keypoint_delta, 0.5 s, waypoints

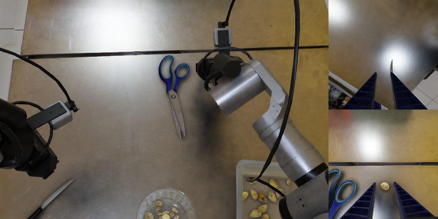R 158 830 507, -6 70 71, 100 0 9, 39. L -227 721 203, 20 96 17, 65 0 -76, 31. Camera 864, 2 92 40, 100 -2 0

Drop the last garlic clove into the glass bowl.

R501520498496501500505501500 L500500500503500496497500503
